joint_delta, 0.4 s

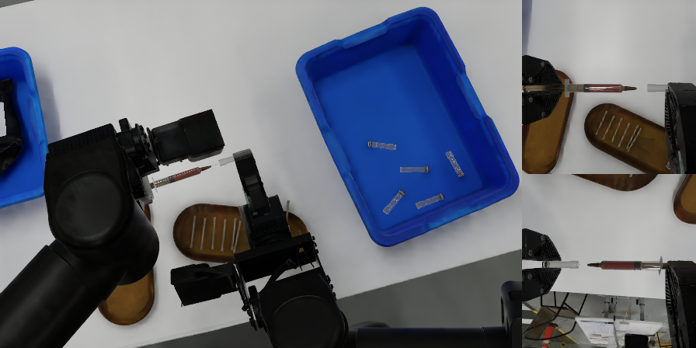R joints -25 -16 81 -87 31 68 -4, 446 -30 126, 83 2 -56, 56 5 83, 8. L joints -42 21 -67 -81 -35 57 -73, 444 118 132, 4 1 -100, -100 -7 -4, 7. Camera 255 -4 1021, 18 -5 -98, -25 -97 0

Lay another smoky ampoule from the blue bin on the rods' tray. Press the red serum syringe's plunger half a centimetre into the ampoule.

R500500500500500500500492 L496482495514497507502493
